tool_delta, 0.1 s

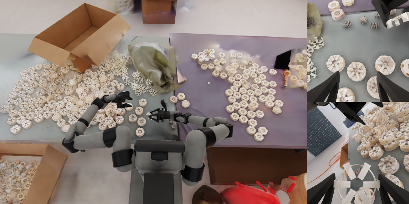R -17 1083 558, -100 8 4, 9 61 78, 59. L -158 1049 638, 78 61 11, 3 13 -99, 51. Camera 1233, 0 85 52, 100 0 0

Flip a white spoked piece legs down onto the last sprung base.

R489492517493487489495 L475495487496481501501
